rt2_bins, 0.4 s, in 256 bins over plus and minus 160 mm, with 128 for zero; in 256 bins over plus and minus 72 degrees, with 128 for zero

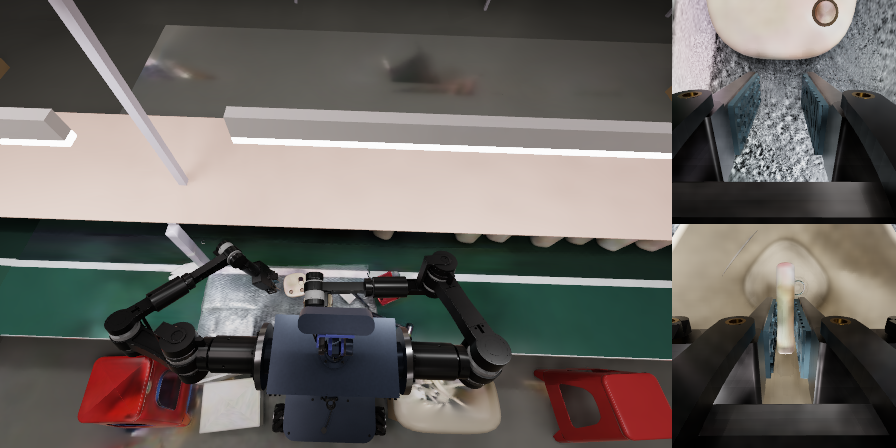R 241 69 127, 1 0 -100, -76 -65 -1, 11. L 341 262 45, 5 -25 -97, -98 -20 0, 29. Camera -90 9 1422, 48 0 -88, 3 -100 2

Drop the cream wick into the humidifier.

0 129 128 109 128 128 128 232 128 128 128 128 128 128 165
